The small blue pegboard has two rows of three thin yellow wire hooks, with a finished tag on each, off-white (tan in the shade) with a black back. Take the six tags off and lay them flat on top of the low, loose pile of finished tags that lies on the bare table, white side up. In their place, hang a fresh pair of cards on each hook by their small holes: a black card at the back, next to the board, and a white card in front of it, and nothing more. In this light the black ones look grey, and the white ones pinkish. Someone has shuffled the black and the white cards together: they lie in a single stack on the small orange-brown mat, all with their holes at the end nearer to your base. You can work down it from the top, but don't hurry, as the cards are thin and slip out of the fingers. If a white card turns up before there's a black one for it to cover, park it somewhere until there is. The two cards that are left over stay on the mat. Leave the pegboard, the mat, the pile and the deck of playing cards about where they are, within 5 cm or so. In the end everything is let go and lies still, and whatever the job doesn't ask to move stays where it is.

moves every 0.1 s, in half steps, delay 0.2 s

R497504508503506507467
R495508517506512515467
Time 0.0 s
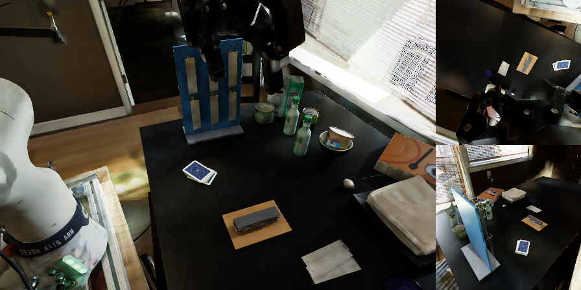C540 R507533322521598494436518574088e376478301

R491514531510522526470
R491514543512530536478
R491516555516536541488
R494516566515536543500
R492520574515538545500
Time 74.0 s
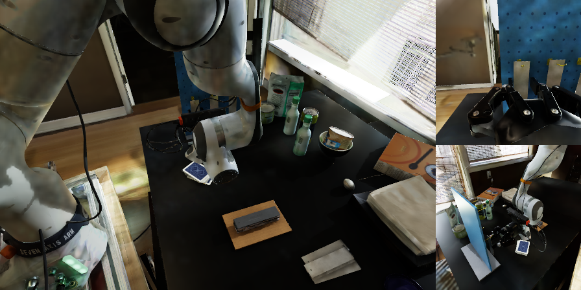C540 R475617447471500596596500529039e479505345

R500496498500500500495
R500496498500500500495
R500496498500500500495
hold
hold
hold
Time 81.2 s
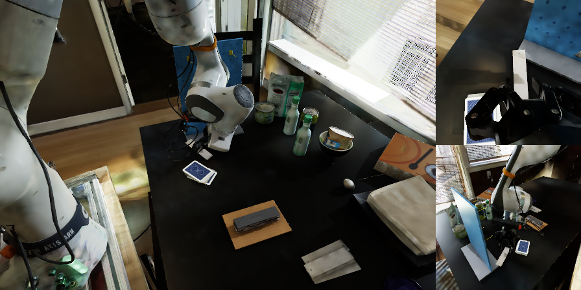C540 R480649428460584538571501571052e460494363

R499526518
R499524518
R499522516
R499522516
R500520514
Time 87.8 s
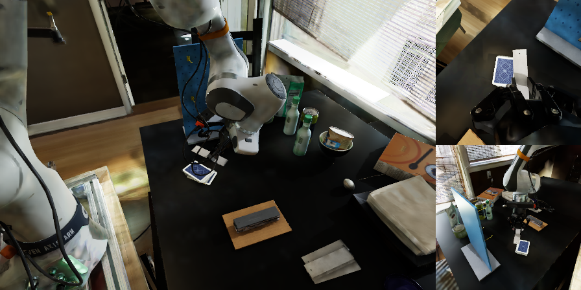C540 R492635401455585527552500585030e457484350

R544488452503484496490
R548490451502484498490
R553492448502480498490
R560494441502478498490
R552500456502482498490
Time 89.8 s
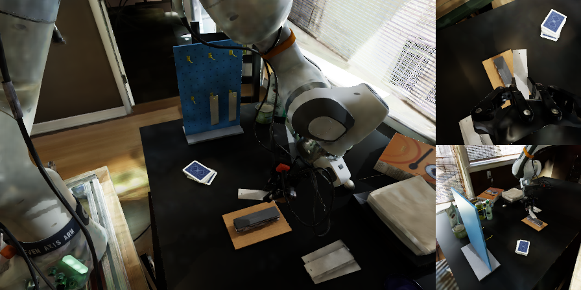C540 R529631357452588505509499600030e471493342

R563522461502482498490
R563524457502480498490
R566526456502478498490
R575526449502476498490
R563526461502482500490
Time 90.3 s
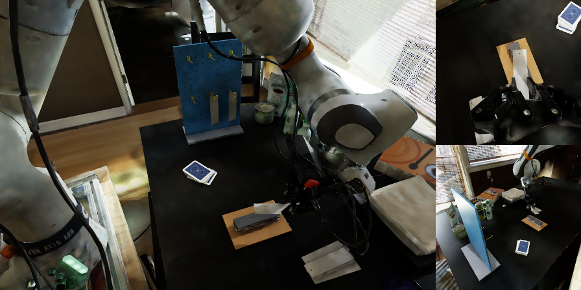C540 R540632347453588499498500600030e476499340

R565530460502482500490
R568532456504478499490
R577534449504476499490
R561530463504480499490
R563536459502480498490
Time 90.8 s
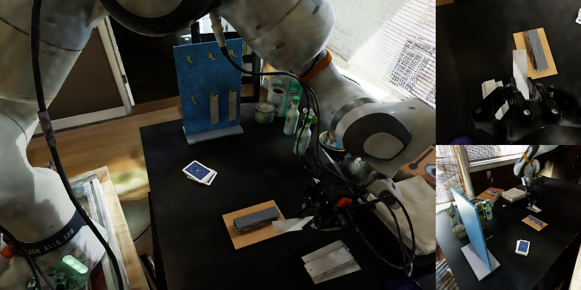C540 R550634337454589493486501599030e481506338

R567540458502476498490
R567540460502476498490
R565544462502476498490
R558548469504480499490
R549546473504482501490
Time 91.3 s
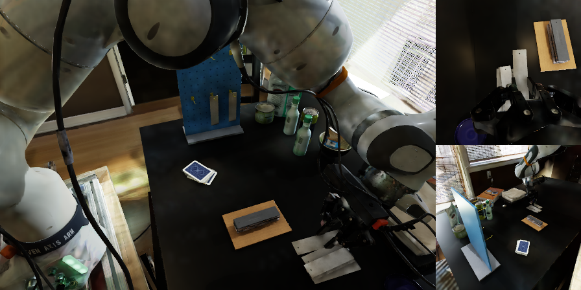C540 R560637327457589487474501597030e486514336

R539540484504486501490
R527542494504490501490
R520542503504494499490
R513542508504494499490
R511540508
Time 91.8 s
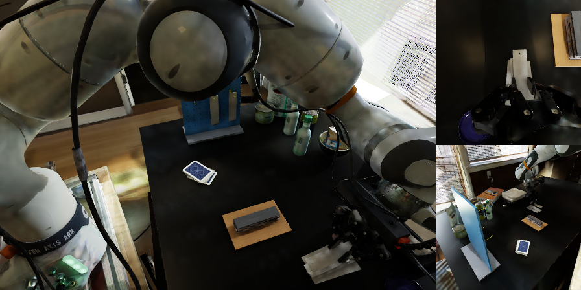C540 R566642322458589484467501594030e490521334

R513536508
R515536508
R515538508
R515538508
R515534508
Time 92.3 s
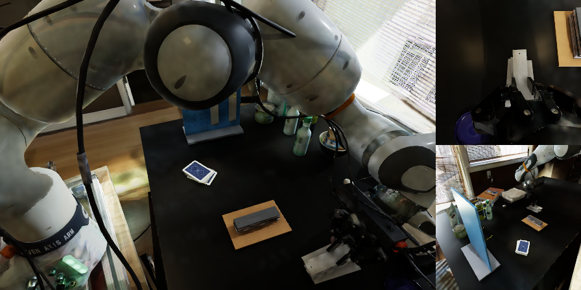C540 R566645322457589484466501594030e491524334

R515530508505498497490
R515526508505498497490
R515524508505498497490
R513524508505498497490
R513522508505498497490
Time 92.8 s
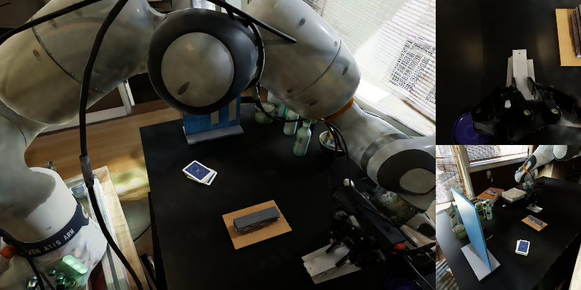C540 R566646322457589483466501594030e491526334

R511522510
R509516509
R505510509
R503502507
R501498504
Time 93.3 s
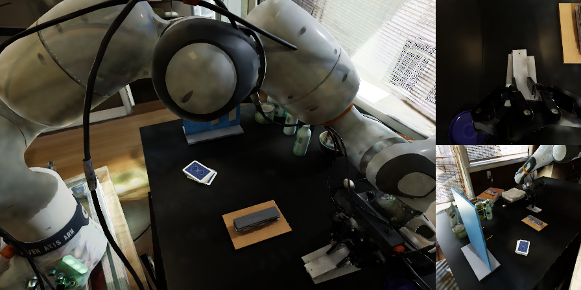C540 R567649322458589483465501594030e492528334

R500496502
hold
R497498504
R497498504
R497498504
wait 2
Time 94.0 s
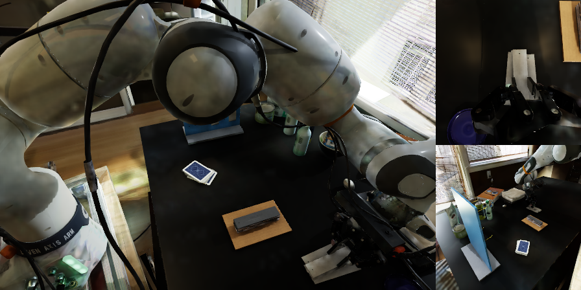C540 R568650323459590484465500594030e492528334

hold
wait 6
R496498499500500500514
R496498499500500500513
R496494499500500500513
R496490499500500500508
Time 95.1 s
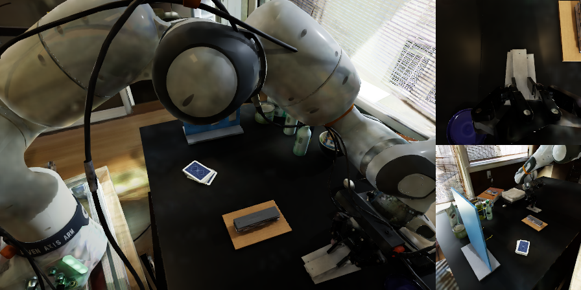C540 R568650323459590485465500594033e492528334

R496476499
R496462499
R486452512503506507511
R474448526504514513511
R460450546509526522509
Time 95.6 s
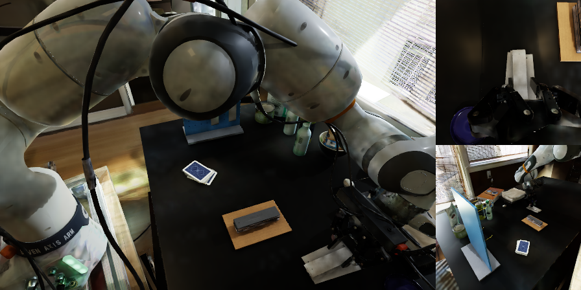C540 R568647323459590485466500594045e491526334

R453454564510534528500
R468470550507528521500
R471476552507530521500
R466480559507532521500
R468484560505530521500
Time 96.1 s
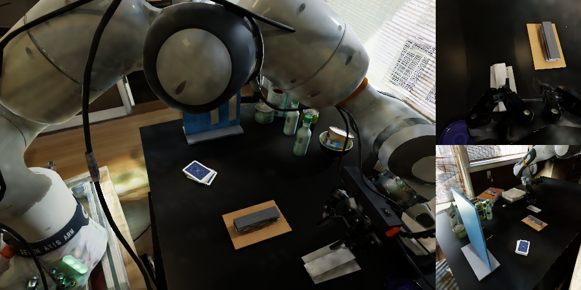C540 R561637332447585498479489597055e491524333

R465486565504530523500
R460484571504530523500
R460486573504532523500
R456486574504532523500
R452486575504532525500
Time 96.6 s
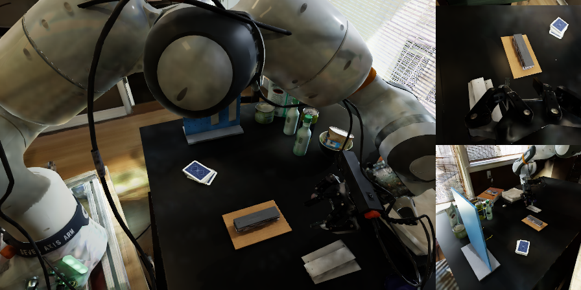C540 R553633345437577513497481598055e491524332

R445484576504532525500
R457486554503524519500
R455482554503524519500
R450478559503526521500
R444474570504530525500
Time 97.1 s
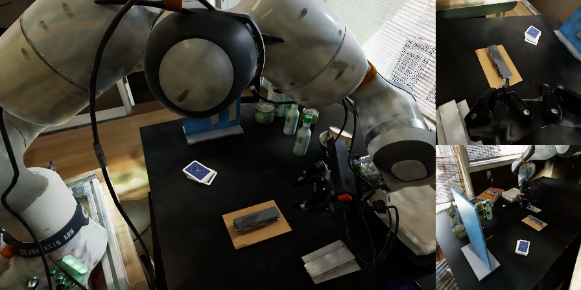C540 R546631359432568528515476596055e491523333

R453478553501524520500
R451480555501524520500
R450480561502524523500
R446480572502528523500
R457486554501522518500
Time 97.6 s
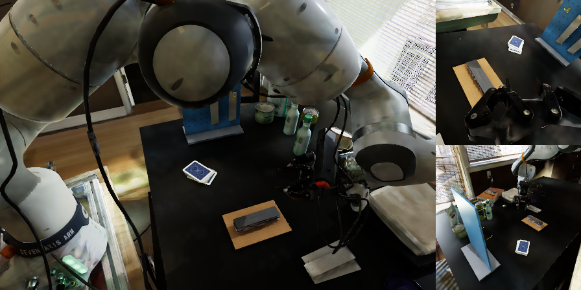C540 R538628371429558541530473591055e489520333

R457488556499524518500
R456488562501526520500
R450486571501530522500
R459490554499524518500
R459490554499524518500
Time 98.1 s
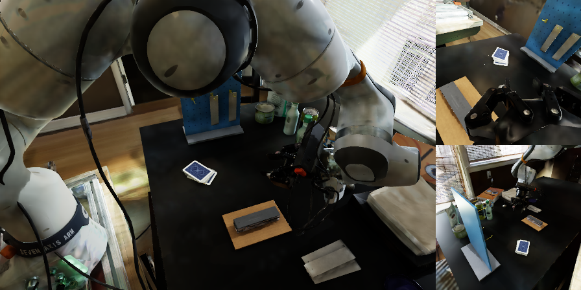C540 R530625384429547553545472585055e488516334

R458488560499526518500
R452486571501528520500
R461490555499522518500
R459492556499522518500
R460490562499524520500
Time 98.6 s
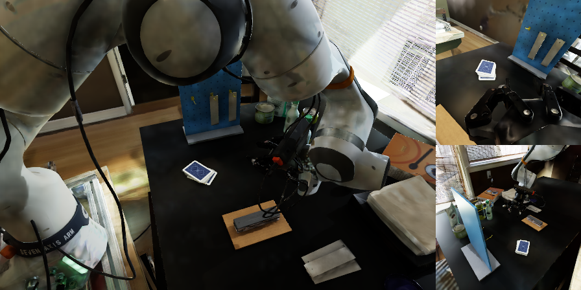C540 R522623397433536565559474576055e486513334

R454490572501528522500
R463492555499522518500
R461492557499522520500
R462490561499524520500
R458488572501526522500
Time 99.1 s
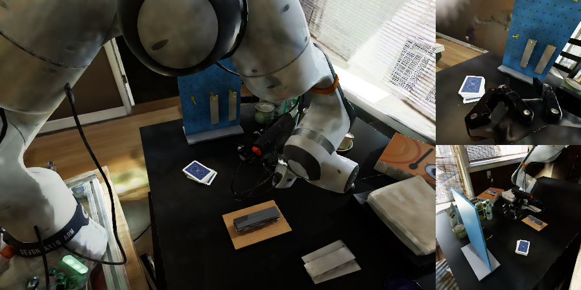C540 R514621409439525575571477566055e485510335

R465492555497520518500
R463492557499520520500
R464492563499524522500
R460490573500526524500
R455492580502528527500
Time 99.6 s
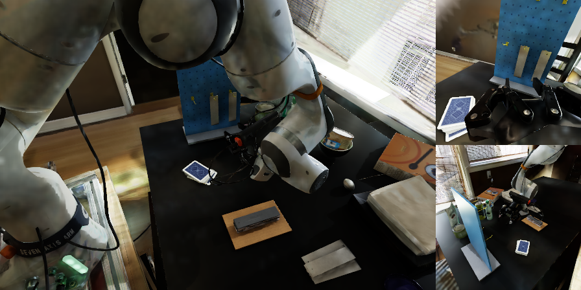C540 R507619422448515584582482554055e483508337

R455494582504528527500
R460496575504526523500
R462498571503524519500
R469500568503520517500
R474502563502516514500
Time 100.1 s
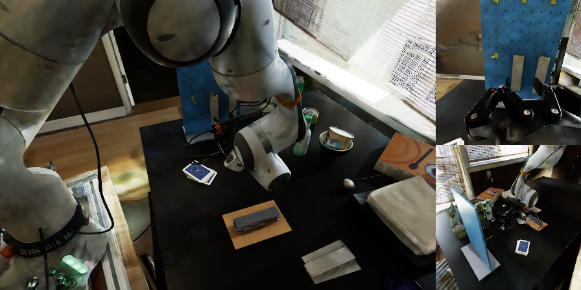C540 R499617437462504593592494538055e483508339

R481506556500510510500
R488510549499506506500
R493510543
R496510538
R499510532
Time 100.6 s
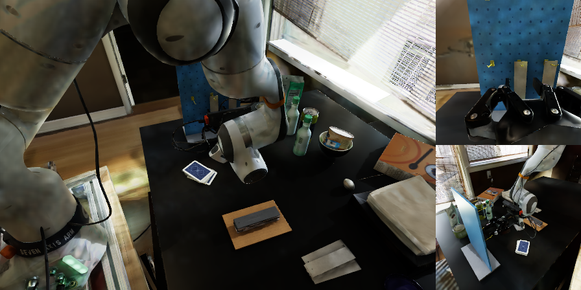C540 R494616447470500595595499530055e482508342

R501512531
R504512529
R503512531
R503512533
R505512529
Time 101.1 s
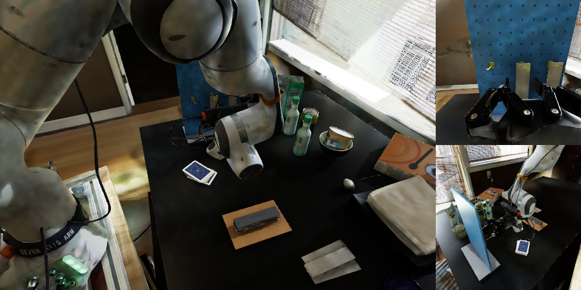C540 R492615450471500596596500529055e481508343

R508512524
R509512520
R512512516
R510512516
R508512513
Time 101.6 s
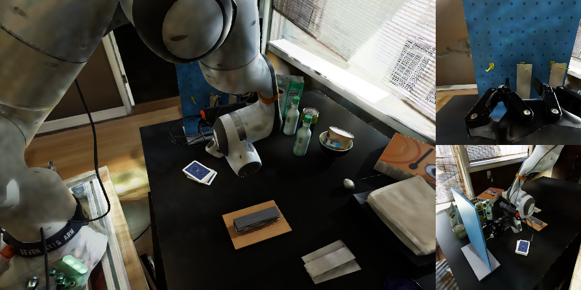C540 R492615452471500596596500529055e481508344

R504508511
R503504507
hold
hold
hold
